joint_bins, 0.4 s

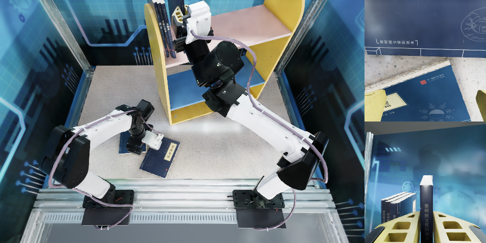R joints 48 92 95 26 23 -19, 364 3 578, 83 34 45, 33 -94 11, 9. L joints -27 91 55 -52 0 81, 236 184 59, 3 0 -100, -94 33 -3, 86. Camera -114 0 849, 50 0 -86, 0 -100 -1

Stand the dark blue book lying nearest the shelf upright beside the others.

132 135 126 138 132 124 0 128 133 119 143 127 128 236
